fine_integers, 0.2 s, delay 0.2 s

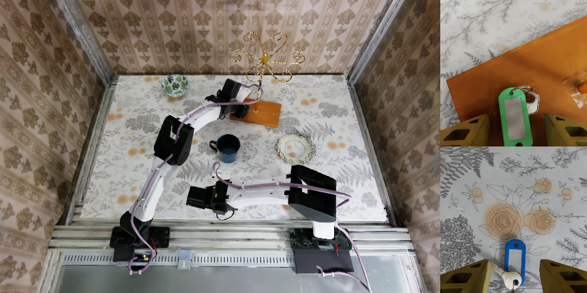R 145 30 45, 47 1 -88, 0 -100 -1, 36. L 551 -51 33, 54 -42 -73, -62 -79 0, 39. Camera -178 12 966, 49 2 -87, 2 -100 -2
14494,2960,4530,-30397,62,-7625,3630,55119,-5086,3289,25691,-8888,10141,3933

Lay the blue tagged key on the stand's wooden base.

14938,2944,2252,-30567,650,-7663,3599,55119,-5086,3290,25683,-8879,10126,3980
